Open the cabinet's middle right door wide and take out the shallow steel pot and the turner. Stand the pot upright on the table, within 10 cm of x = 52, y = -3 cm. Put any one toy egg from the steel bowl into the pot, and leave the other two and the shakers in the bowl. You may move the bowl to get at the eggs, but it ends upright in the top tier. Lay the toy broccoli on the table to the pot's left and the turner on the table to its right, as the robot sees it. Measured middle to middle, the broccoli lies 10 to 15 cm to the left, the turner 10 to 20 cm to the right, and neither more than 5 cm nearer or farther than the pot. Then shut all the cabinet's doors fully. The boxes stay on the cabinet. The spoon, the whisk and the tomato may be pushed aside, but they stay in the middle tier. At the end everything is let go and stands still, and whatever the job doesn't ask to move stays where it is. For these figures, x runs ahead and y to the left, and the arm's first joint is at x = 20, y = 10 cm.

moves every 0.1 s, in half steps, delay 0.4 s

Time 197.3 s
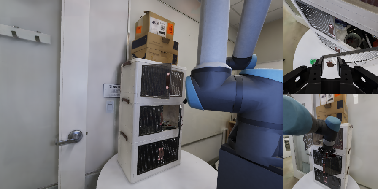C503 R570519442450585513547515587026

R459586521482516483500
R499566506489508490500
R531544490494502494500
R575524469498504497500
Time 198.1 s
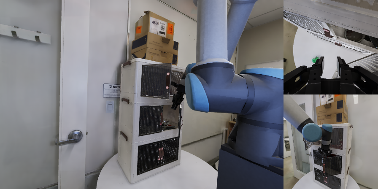C503 R559532445466594507563517575026

R677502507500518500500
R662502528498518501500
R646502545498516501500
R619502550498514501500
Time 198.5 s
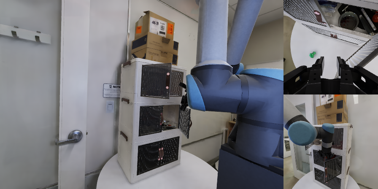C503 R576532441466594510568517572026

R599502551498512501500
R575504545500508500500
R557504538500506500500
R528504515
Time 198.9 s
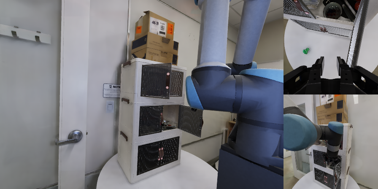C503 R595532445467594512573517566026

R506502494
R482504478
R465506470503502501500
R444512467507506500500
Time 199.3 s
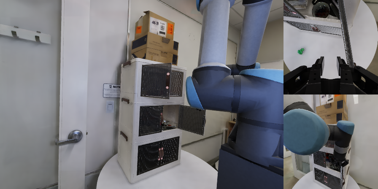C503 R604532450468594513575517564026

R429518466510506501500
R403540481521512503500
R382560496529514505500
R370584530540518510500
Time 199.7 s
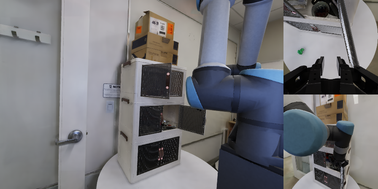C503 R602533447468594514576517563026

R363604556547520515500
R369614580549520519500
R377618594553520521500
R390612593551516520500
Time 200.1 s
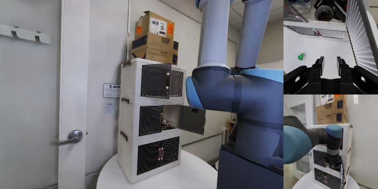C503 R590538446468591524579512561026

R403606587548514520500
R419592574542512518500
R433580563537510514500
R449562546529508512500
